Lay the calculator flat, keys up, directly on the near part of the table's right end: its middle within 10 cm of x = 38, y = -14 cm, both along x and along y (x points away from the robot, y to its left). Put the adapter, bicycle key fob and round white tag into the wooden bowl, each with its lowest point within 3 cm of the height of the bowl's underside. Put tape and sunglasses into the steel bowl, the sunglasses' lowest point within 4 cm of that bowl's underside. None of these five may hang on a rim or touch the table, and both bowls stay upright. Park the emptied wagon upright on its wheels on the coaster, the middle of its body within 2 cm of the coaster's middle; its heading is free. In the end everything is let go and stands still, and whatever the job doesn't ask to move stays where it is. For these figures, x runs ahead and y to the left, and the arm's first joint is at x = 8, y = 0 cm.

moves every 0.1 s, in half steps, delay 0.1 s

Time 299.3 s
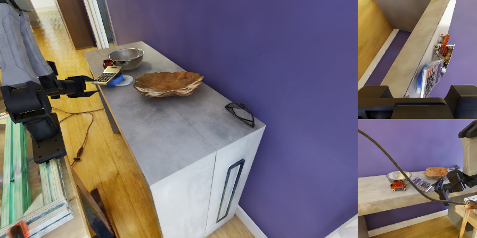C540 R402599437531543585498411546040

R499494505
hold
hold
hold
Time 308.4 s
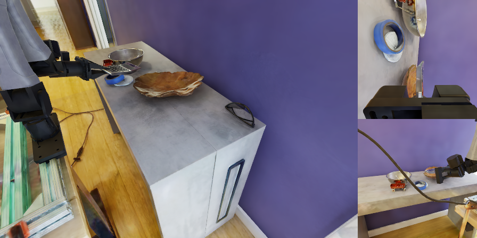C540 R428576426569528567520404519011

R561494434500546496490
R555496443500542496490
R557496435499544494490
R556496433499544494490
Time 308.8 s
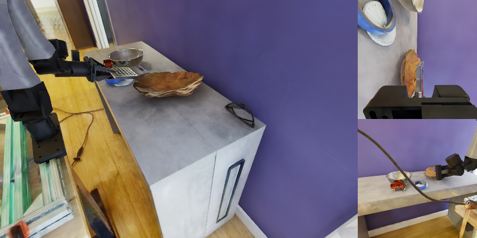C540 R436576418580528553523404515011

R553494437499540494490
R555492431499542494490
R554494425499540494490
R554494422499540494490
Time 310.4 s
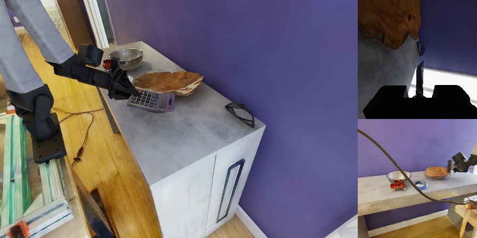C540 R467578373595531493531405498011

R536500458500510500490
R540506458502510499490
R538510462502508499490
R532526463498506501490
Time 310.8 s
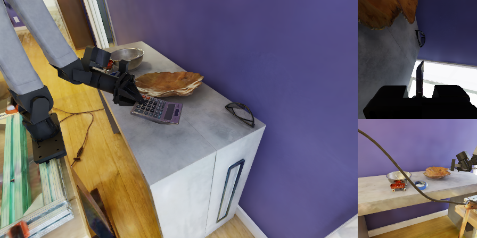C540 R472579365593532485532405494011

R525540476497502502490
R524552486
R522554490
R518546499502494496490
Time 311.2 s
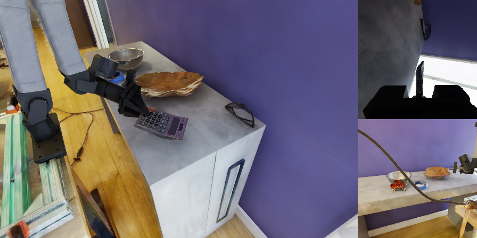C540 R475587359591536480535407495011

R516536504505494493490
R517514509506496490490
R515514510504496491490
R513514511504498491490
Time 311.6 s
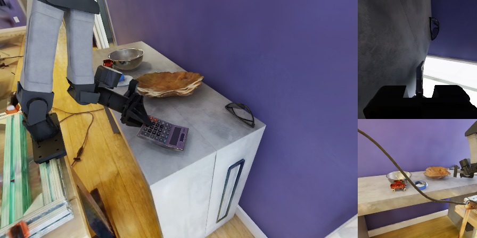C540 R475594358591537482536407495011

R511516507501498495490
R511514507
R512510509502498492490
R512508509500498493490
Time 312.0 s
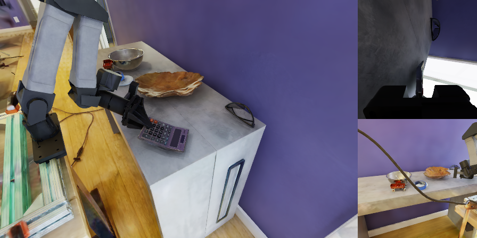C540 R476596358592536482536407494011

R510506506
R511504507502498499515
R510508506501500502515
R508516507502500508514
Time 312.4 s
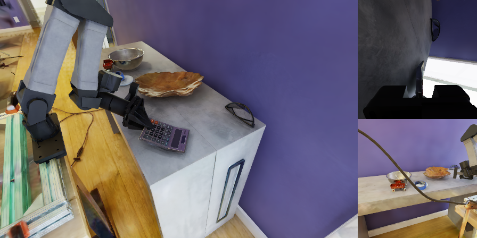C540 R476597358592536483535407493028

R507522508501500513500
R504522507502498515500
R502520503500498512500
R498518501499498510500
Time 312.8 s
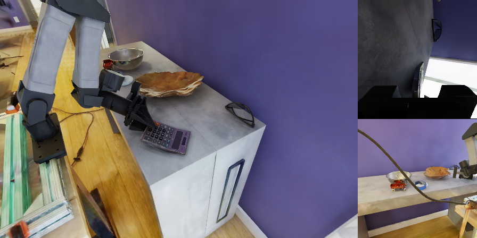C540 R477598358590539483539408492026

R498516501498500508500
R499514503
R501512502
R502508503
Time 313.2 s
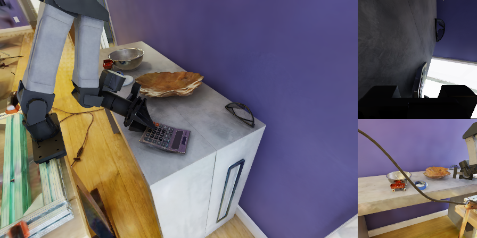C540 R477599358589542483541409493026

R501506502
hold
hold
hold
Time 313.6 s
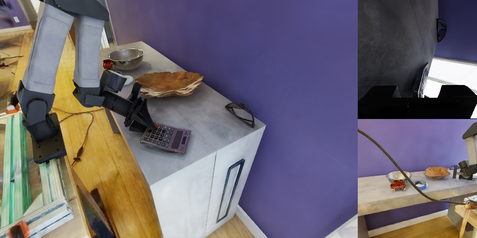C540 R477600359589542483542409493026

R488500503
R477500504
R460498507
R447494505
R444484500
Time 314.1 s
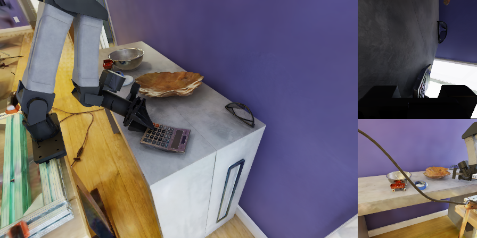C540 R474601361589544485543410492026

R449478492497506495500
R462466487495508496500
R470460485495508496500
R479450484494508497500
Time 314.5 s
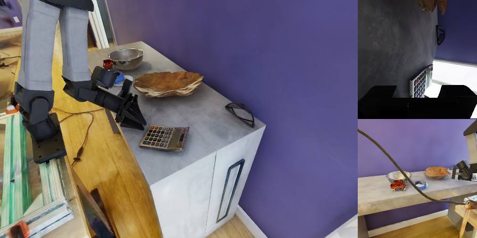C540 R469597363589543487542410491026

R479448484491506501500
R478450485489504504500
R476452491488502507500
R478456506490500510500
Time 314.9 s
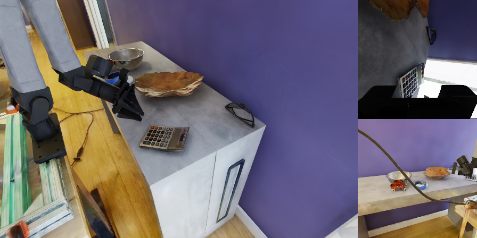C540 R468587364590541487540409487026

R479458519492496514500
R479464540500492521500
R476472553506488527500
R475488545504488528500
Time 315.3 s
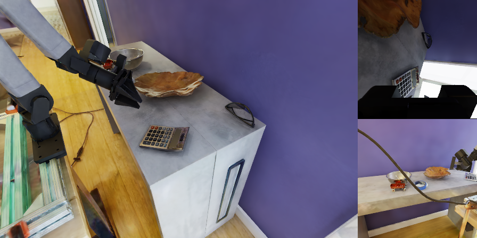C540 R467578372589546493544412483026

R473498553508484530500
R471502558509482532500
R477500560512482528500
R479492575519482528500
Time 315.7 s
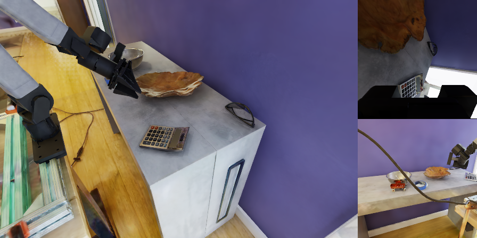C540 R465576379583556500555418482026

R479490579523480528500
R479492575520482526500
R476492579522480526500
R474494582521480527500
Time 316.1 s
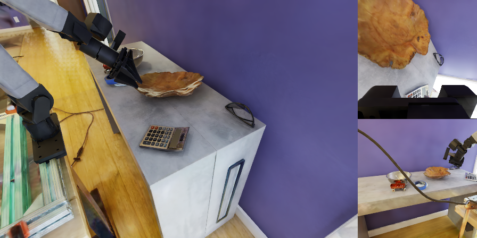C540 R464573391576564514565428477026

R474496582521482527500
R471500589521484527500
R467508591519486528500
R462512594517486529500
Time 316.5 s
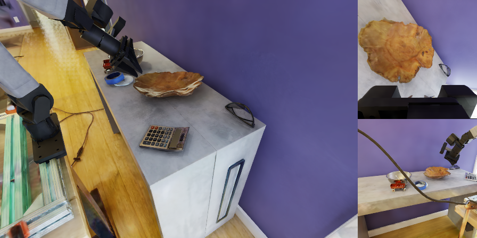C540 R462569405566569529575440472026

R467512567510488522500
R466512568512492521500
R463514572512494521500
R462512589515494521500
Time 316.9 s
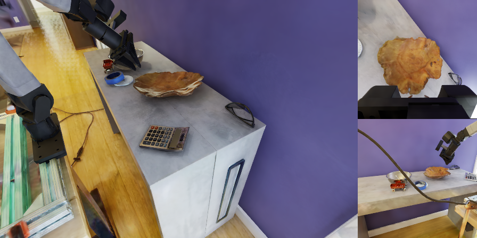C540 R459569414559572536581449471026

R466512573513496518500
R465512571512498516500
R462514573510500517500
R456514588511500519500
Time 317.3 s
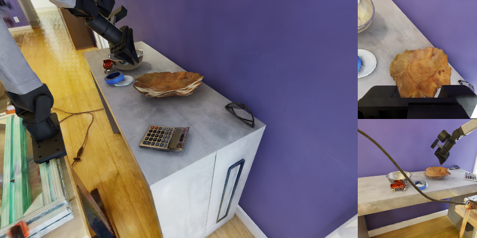C540 R456568426553573543585457468026

R462516570509500516500
R460518567508504514500
R459520568508506514500
R454522584509506516500
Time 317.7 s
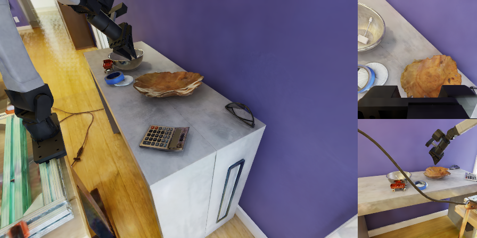C540 R451568437548573548587466465026

R462520566507506512500
R462522562505508513500
R458524564504510511500
R451526579505512513500
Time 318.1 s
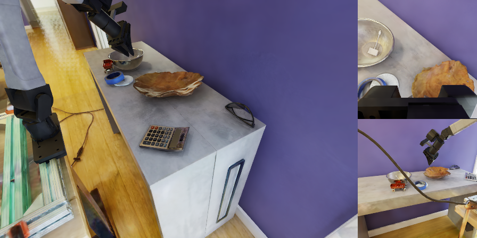C540 R446569450545573551588474459026

R457526562503510510500
R459528556501512509500
R463528556501514509500
R461530571502516508500
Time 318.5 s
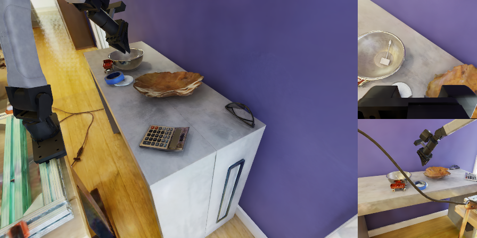C540 R439570461542574553588482455026

R464530553499514505500
R462534550499516505500
R463534552499516505500
R460534567500518507500
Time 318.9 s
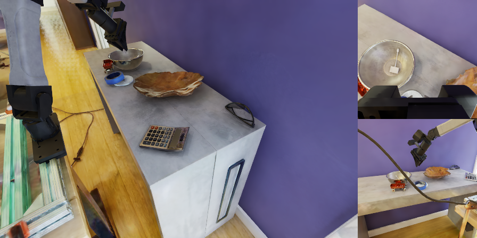C540 R433571472541574554586489450026

R466534550498514504500
R465536548498514504500
R466538541496516505500
R468536549498516504500
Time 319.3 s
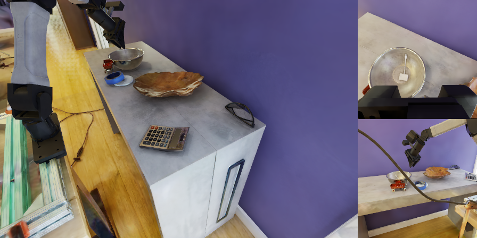C540 R428571482541573554583495445026

R469540539497514502500
R471540526494512501500
R479540519493510500500
R484538516493508500500
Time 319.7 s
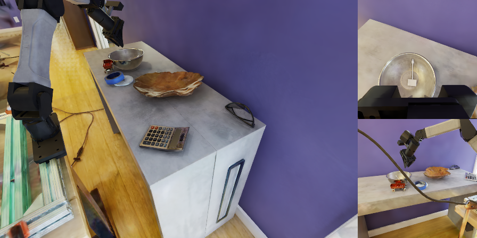C540 R425572489541573554581499441026

R485538511492508498500
R484538509492506498500
R484538509492506498500
R483540510492504498500
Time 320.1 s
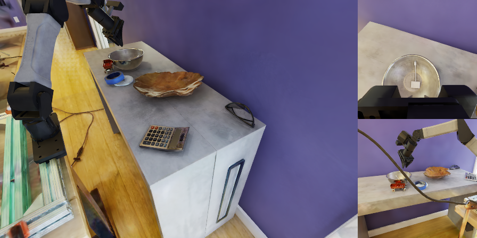C540 R423572492541574554579501439026

R483540510494504497500
R486540504493504495500
R488540500491504496500
R492536498493502495500
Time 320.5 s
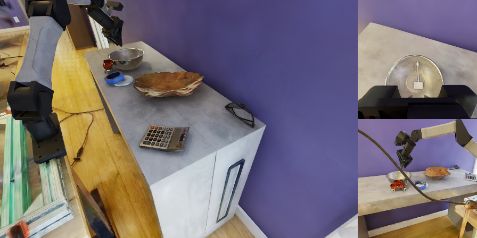C540 R422573494541574553578502438026

R495536499493502495500
R495536496492502493500
R495536496493502495500
R494532497493500495500
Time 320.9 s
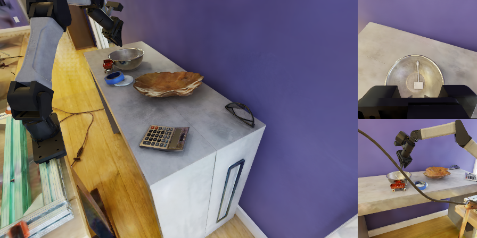C540 R422574494542574553578501437026

R495522499495500496500
R499508498
hold
R503494501
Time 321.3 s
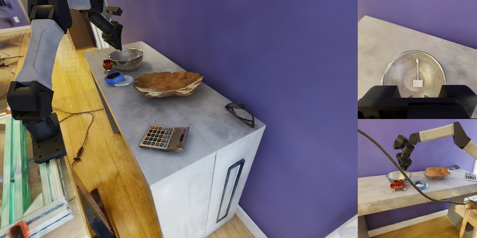C540 R421578493543575550578498437026

R503496501
R501496502
R501496502
R501496502
R501496502
R501496502
R501496502
R501496502
R505502509
R512510516506500499500
R524524533510500497500
R531540549515500494500
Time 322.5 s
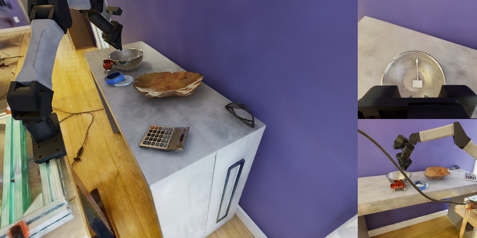C540 R421577494543574552578498437026

R544560560516500491500
R554574566516500488500
R553558559515500489500
R549542560519500489500
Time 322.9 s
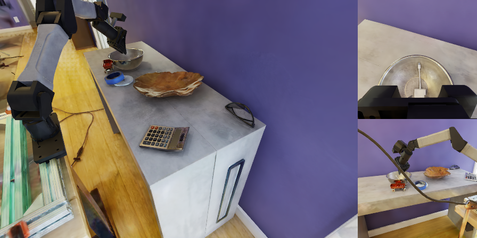C540 R424587500545571554578499437026

R542524561522500490500
R534510554520498491500
R528518544514498492500
R523526528508500493500
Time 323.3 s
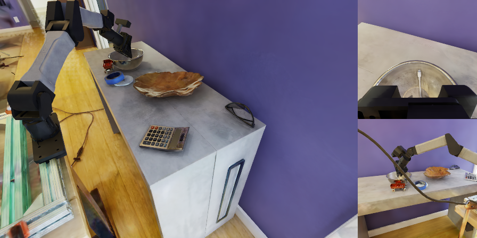C540 R429593506547566559578501437026

R523530519504500495500
R520526511
R519522510
R518518511502500496500
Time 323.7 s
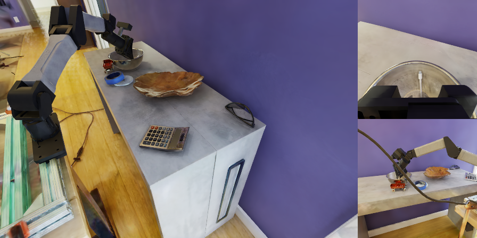C540 R430597507548565559578500437026

R515520510
R515528505500500496500
R514532504
R514534501496500498500
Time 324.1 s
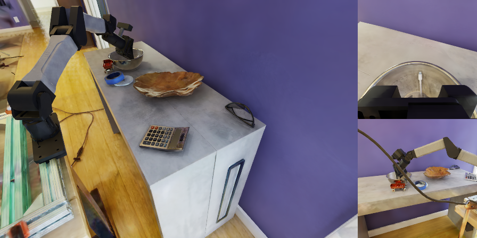C540 R430598508548565559578500437026

R513530502
R513524502
R513514502
R513510502
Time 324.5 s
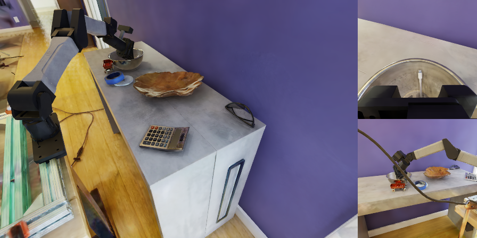C540 R430601508548565559578499437026

R513508502
R513508502
R512510500
R510510497
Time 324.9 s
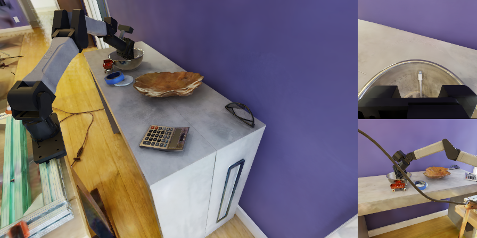C540 R431600508548565559578499437026

R505510497
R500504500
hold
hold
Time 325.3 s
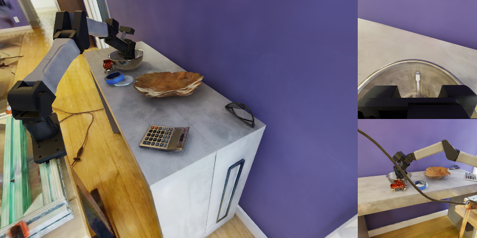C540 R432602508548565558578498437026

R497498499
hold
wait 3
R499498498500500500474
R499498498500500500474
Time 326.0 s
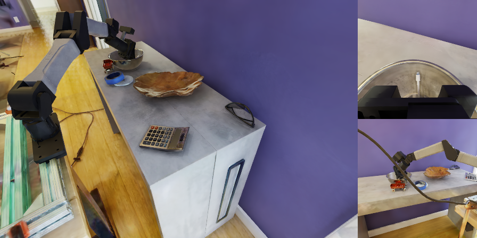C540 R432602508548565558578498437012

R499498498500500500487
hold
hold
hold
R500488500
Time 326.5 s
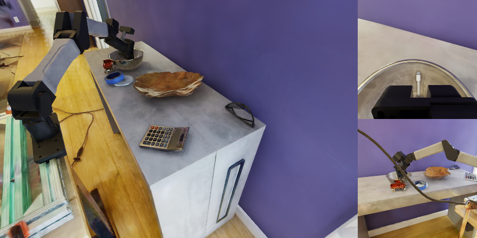C540 R432602508549565558578498437002

R499476503504500500498
R500450507509500499498
R502426511511500498498
R503386517518500499498
R502348520522500499498
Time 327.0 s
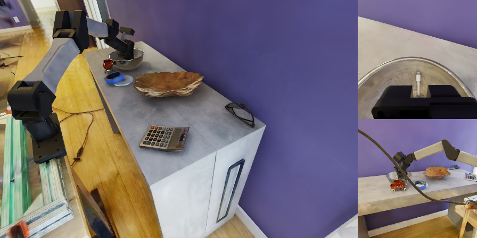C540 R432602507549566558578498437002

R500354521522500499498
R499332519524500498498
R500328512522500499498
R500366504515500498498
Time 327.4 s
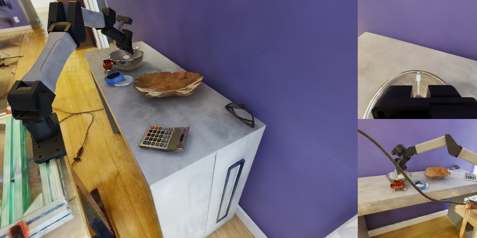C540 R432587509549561563578502437002

R501398502512500500498
R501422502509500499498
R500438500507500500498
R498440501509500499498
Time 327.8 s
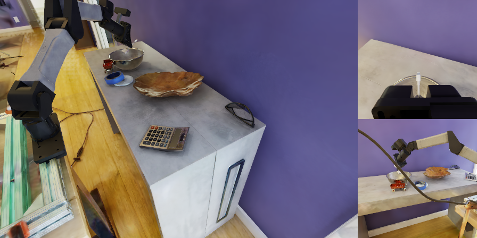C540 R432580509549559564578503437002

R498438504509500499498
R499440505509500499498
R500454504507500500498
R502472503
